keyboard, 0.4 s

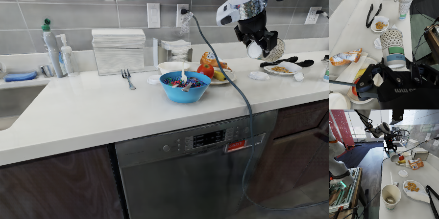R 331 103 594, 54 74 39, 44 14 -89, 66. Camera 248, 0 50 87, 100 0 0

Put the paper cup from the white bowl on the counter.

> d23 f37 s12 k1 q4 l6 x1
